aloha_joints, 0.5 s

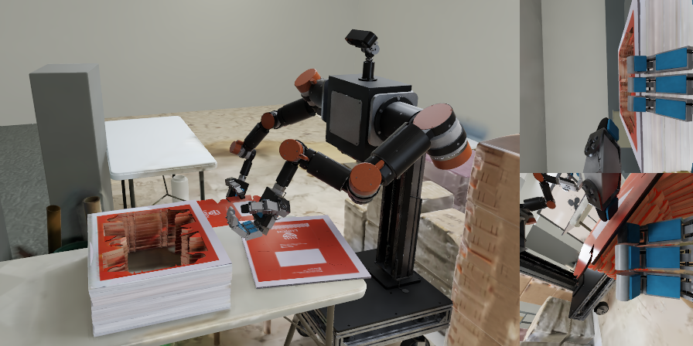R joints 140 -43 -52 25 -142 -42 158, 319 -586 -145, -31 95 -5, 3 6 100, 0, tips -103 -62 138, -79 -80 108, -49 -86 89, -26 -103 87. L joints -144 -87 -44 75 -19 -91 -42, 615 270 213, 91 2 41, 37 -49 -79, 29, tips -100 67 135, -94 108 131, -68 123 129, -39 133 121. Camera 1035 1614 867, -32 -88 -34, -94 34 0
[-2.522, -1.513, -0.765, 1.312, -0.324, -1.596, -0.735, 0.20, -0.100, 0.067, 0.135, -0.094, 0.108, 0.131, -0.068, 0.123, 0.129, -0.039, 0.133, 0.121, 2.448, -0.742, -0.913, 0.432, -2.477, -0.733, 2.760, 0.00, -0.103, -0.062, 0.138, -0.079, -0.080, 0.108, -0.049, -0.086, 0.089, -0.026, -0.103, 0.087]

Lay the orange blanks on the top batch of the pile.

[-2.522, -1.513, -0.765, 1.312, -0.324, -1.596, -0.735, 0.20, -0.100, 0.067, 0.135, -0.094, 0.108, 0.131, -0.068, 0.122, 0.129, -0.038, 0.132, 0.120, 2.427, -0.741, -0.914, 0.403, -2.458, -0.736, 2.777, 0.20, -0.100, -0.067, 0.135, -0.094, -0.103, 0.131, -0.067, -0.117, 0.126, -0.043, -0.135, 0.124]
